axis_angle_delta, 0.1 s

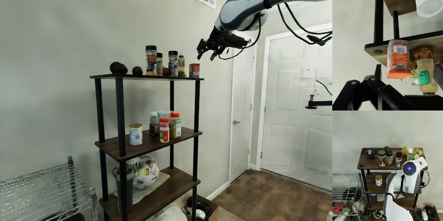R 652 -175 443, 70 -23 -67, 32 95 0, 76. Camera 122 549 308, 75 -65 -16, -65 -76 0

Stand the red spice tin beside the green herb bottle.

position: 1.6 -0.5 0.3; rotation: -0.07 -0.30 -0.95 0.8; gripper: 7.6
